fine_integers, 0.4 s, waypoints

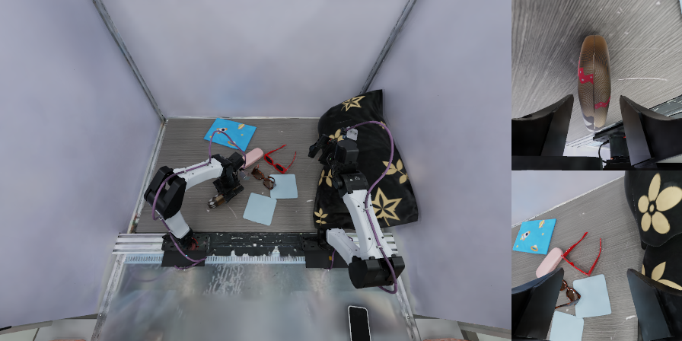R 310 -277 267, 92 0 -40, -15 -92 -35, 89. L 211 149 47, 0 -1 -100, -79 -61 1, 66. Camera -179 -15 954, 50 1 -87, 0 -100 -1
30958,-27745,26749,-24186,4757,-15768,8940,21077,14874,4708,28119,-13815,1,6631

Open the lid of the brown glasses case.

30961,-27745,26760,-24183,4756,-15773,8940,21179,14941,4807,28187,-13832,-30,2676
